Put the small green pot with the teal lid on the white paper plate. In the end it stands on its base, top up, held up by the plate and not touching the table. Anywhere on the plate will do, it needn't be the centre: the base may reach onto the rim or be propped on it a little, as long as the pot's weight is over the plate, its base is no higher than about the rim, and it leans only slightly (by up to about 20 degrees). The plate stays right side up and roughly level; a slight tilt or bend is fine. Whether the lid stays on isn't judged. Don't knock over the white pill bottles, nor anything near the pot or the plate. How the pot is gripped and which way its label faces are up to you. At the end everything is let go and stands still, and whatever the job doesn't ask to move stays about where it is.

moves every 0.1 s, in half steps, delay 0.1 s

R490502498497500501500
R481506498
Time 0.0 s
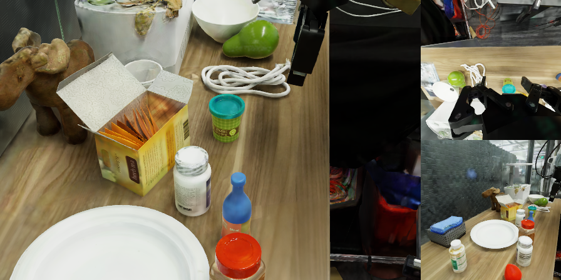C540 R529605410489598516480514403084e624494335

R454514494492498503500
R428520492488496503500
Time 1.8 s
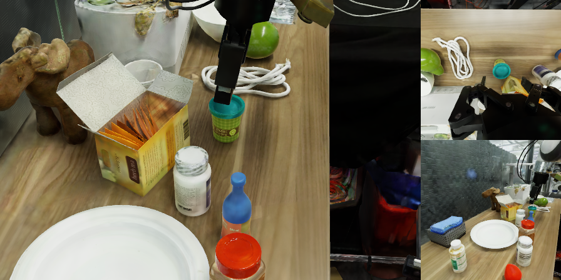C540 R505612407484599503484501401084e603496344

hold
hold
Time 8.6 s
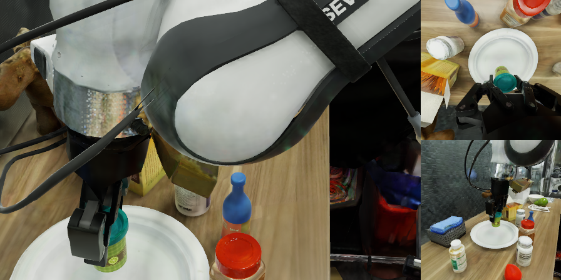C540 R472614342485599501486499401052e589499335

hold
R505502503
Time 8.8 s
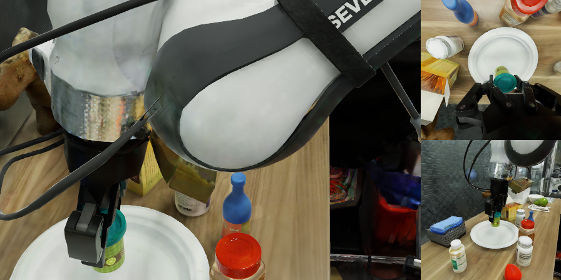C540 R472614342484599503485500401052e589499335

R505502504
R505500503
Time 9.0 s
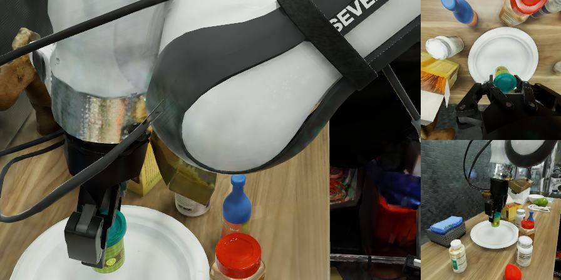C540 R472614342484599503484500401052e589499335

hold
hold
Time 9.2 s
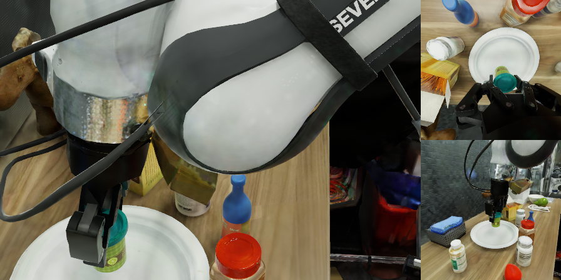C540 R472614342484599503484500401052e589499335

R503496499
R503506499
R503514499
R503530499
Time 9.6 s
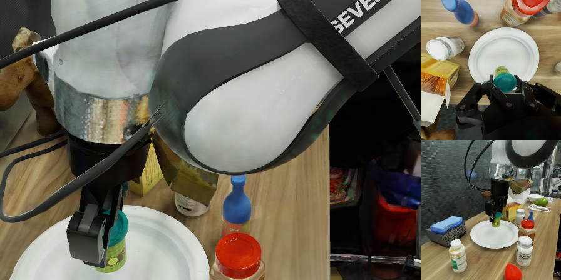C540 R472614342484599503484500401052e589499335

R500540500
R497546501
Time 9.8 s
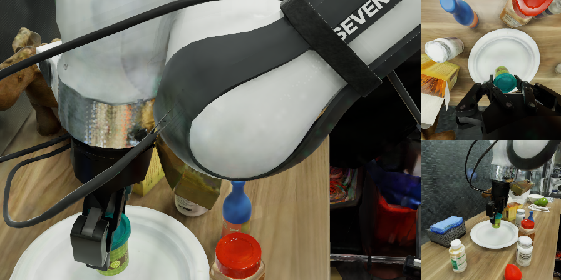C540 R473616342484599503484500401052e589499335

R493548501
R491544500
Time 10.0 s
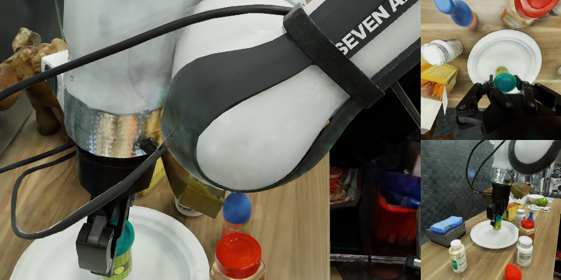C540 R474619342484599503485500401052e588499335

R490538502
R490530502
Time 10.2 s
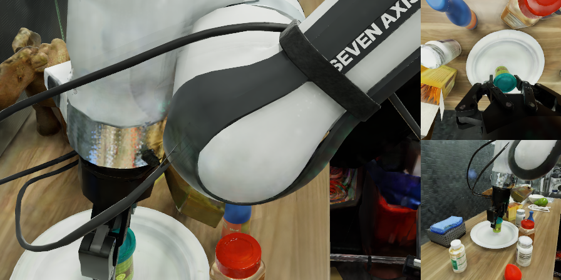C540 R474621342484599503485500401052e587500335

R490524502
R490518502
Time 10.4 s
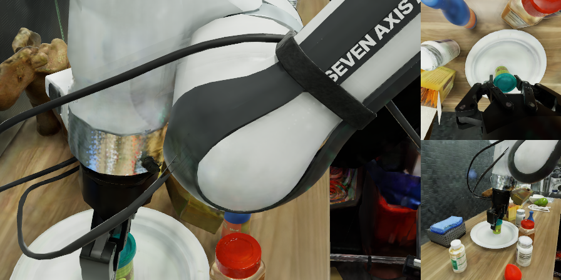C540 R473623342484599503485500401052e586500335

R492514503
R493510501
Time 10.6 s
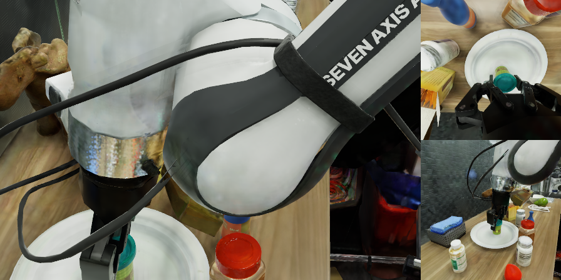C540 R473623342484599503485500401052e586500335

R493510501
R493510501
R493510501
R493510501
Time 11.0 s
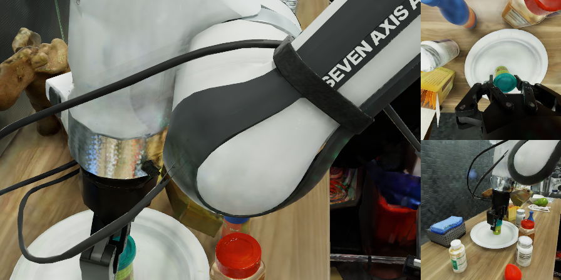C540 R473624342484599503485500401052e585500335

R493506501
R493504501
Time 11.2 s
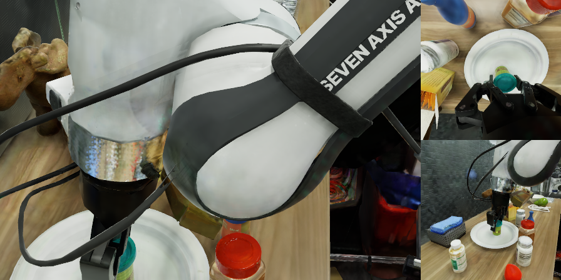C540 R473624342484599503485500401052e585501335

R493500501
R495500502
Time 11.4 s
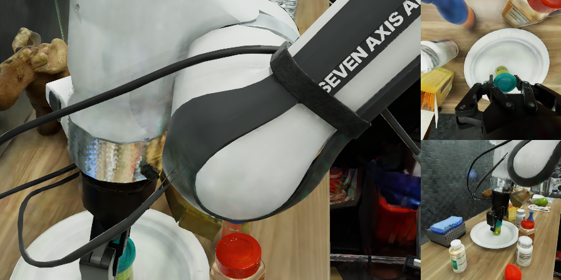C540 R473625342484599503485500401052e585501335

R496500500
hold
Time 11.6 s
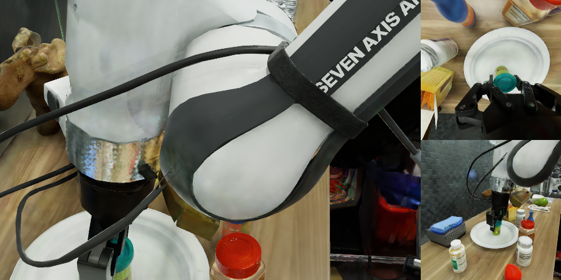C540 R473625342484599503484500401052e584501335

hold
hold
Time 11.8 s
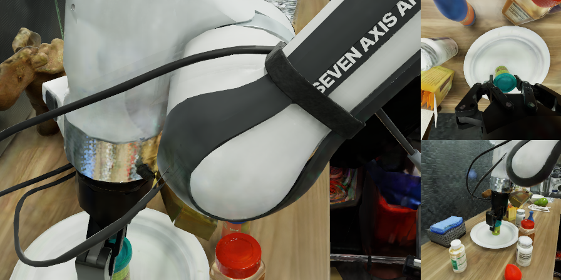C540 R472625342484599503484500401052e584501335

hold
R502500501499500497532
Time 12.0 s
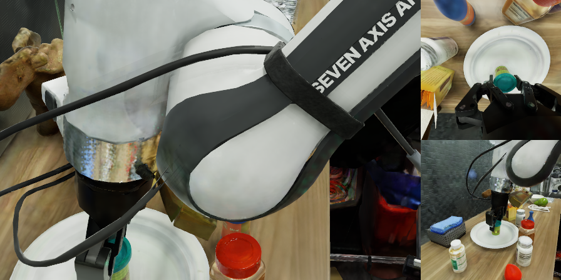C540 R472625342484599503484500401052e584501335

R502500501499500497532
R502498501499500497531
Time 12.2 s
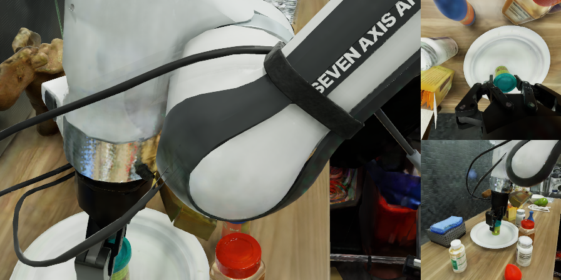C540 R472625342484599503484500401059e584501335

R504498500499500497524
R504488500499500497516
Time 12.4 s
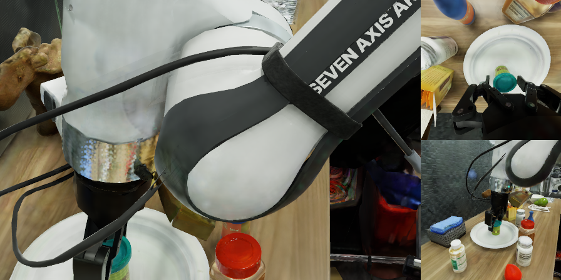C540 R472625342484599503484500401076e584501335

R504478500498500499508
R504448500
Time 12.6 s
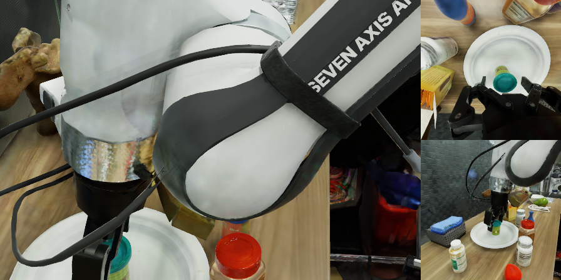C540 R472624342485599503484500401083e584501335

R507422499
R510392498
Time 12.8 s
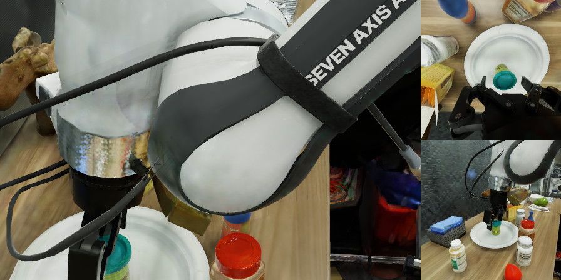C540 R471621343485599503484501401084e585501335

R512372497
R513388495
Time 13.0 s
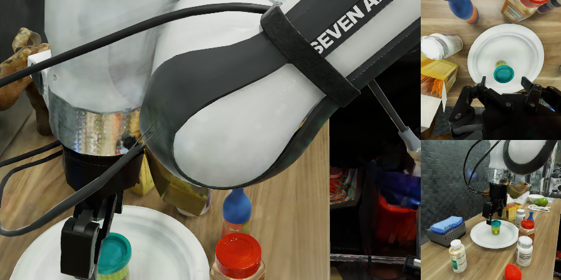C540 R471615343485599503484501401084e587500335

R515412492
R514450489
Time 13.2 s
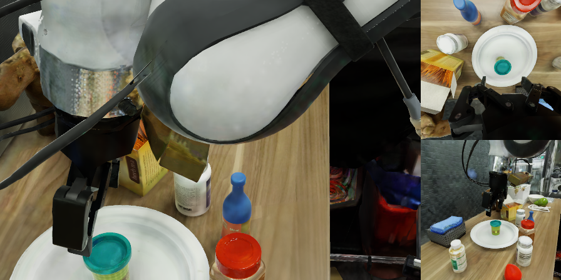C540 R471605344484599504483502401084e592498334

R512476488
R510492487
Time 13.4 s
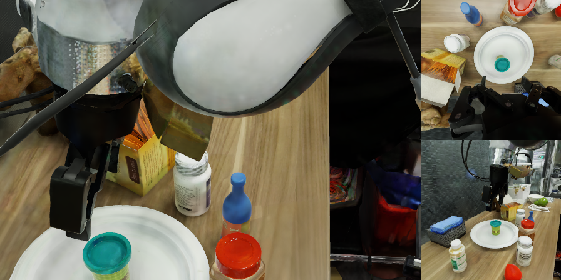C540 R471603344484599504483502401084e593497334

R510496487
R510496487
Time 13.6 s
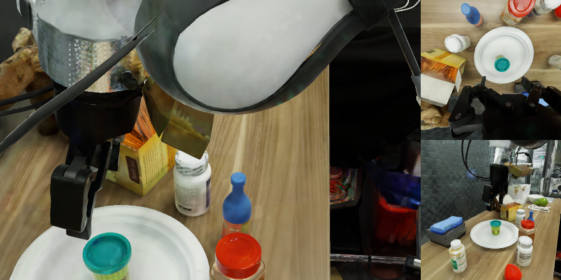C540 R471603344484599504483502401084e594497334

R510496487
R510496489
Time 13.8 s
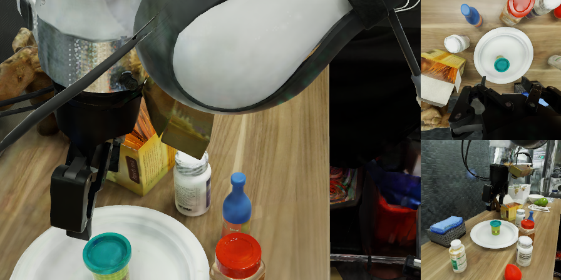C540 R471603343485599503483501401084e594497334

R508494493
R508496497
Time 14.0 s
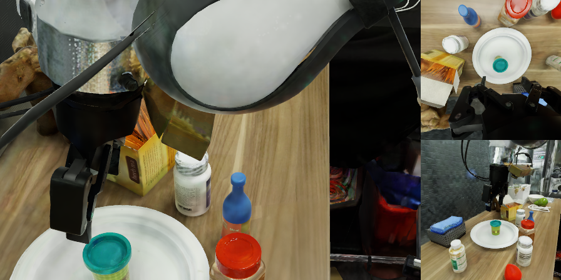C540 R472602342485599502484500401084e594497334

R507498499
R506500501
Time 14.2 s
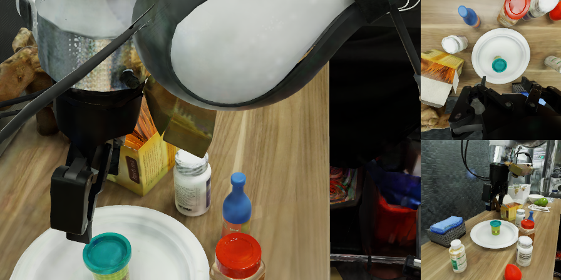C540 R472602342485599502484499401084e594497334

R505502503
hold
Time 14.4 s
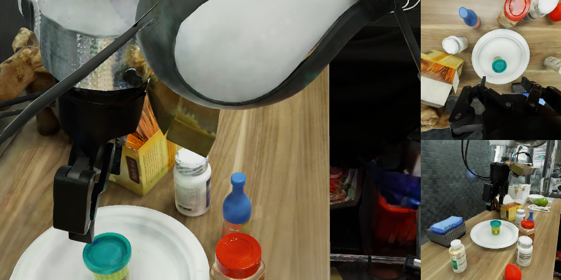C540 R472602342485599502485499401084e595497334

hold
hold
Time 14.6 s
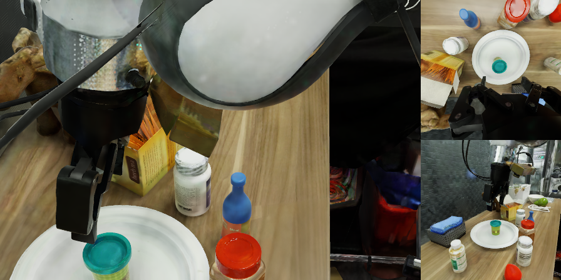C540 R473602342485599502485499401084e595497334

hold
hold
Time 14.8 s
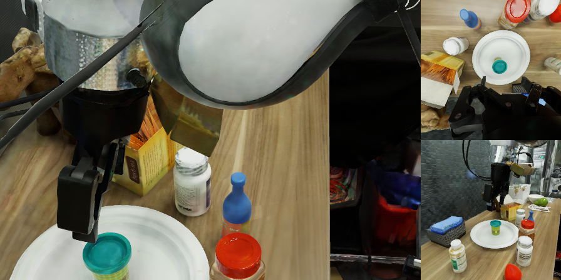C540 R473602342485599502484499401084e595497334

hold
hold
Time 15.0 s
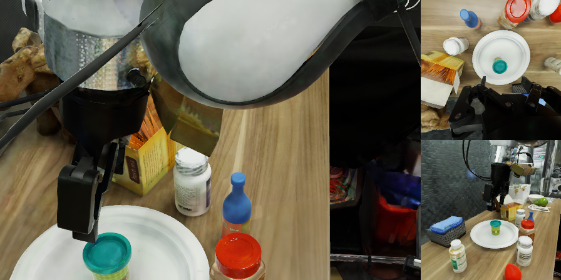C540 R473602342485599502484499401084e595497334

hold
hold
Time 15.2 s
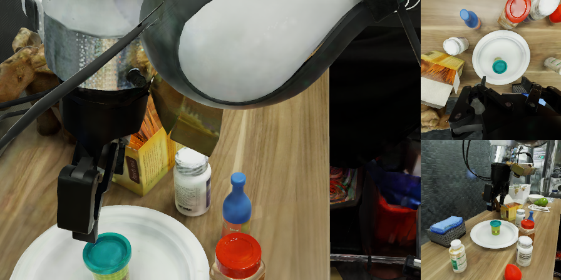C540 R473602342485599502484499401084e595497334

hold
hold
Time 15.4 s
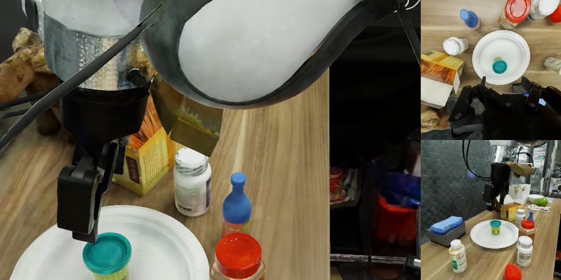C540 R473602342485599502484499401084e595497334

hold
hold
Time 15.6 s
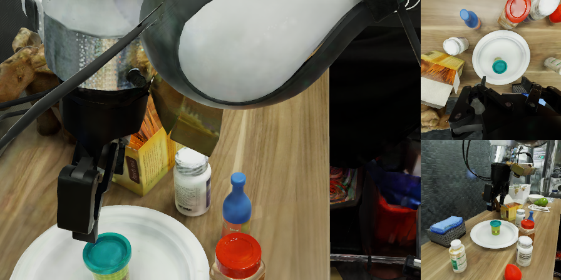C540 R473602342485599502484499401084e595497334

hold
hold
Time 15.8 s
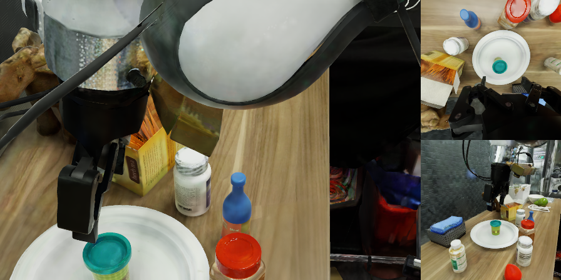C540 R473602342485599502484499401084e595497334

hold
hold
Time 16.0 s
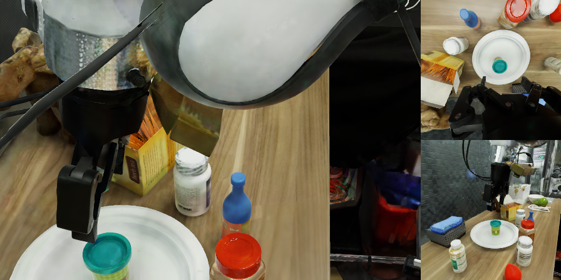C540 R473602342485599502484499401084e595497334

done
